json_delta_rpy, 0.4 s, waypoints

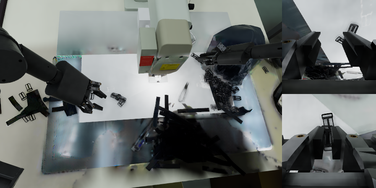R 650 -321 25, 40 37 -84, 68 -73 -1, 10. L 451 141 79, -12 -41 -91, 96 -29 0, 34. Camera 308 54 640, 28 -11 -95, -8 -99 9

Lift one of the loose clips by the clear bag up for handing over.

{"right": {"position": {"x": 0.3, "y": 0.0, "z": -3.9}, "rotation": {"roll": -0.1, "pitch": 0.4, "yaw": -0.1}, "grip": 0.16}, "left": {"position": {"x": 0.1, "y": -0.1, "z": 0.0}, "grip": 0.46}}
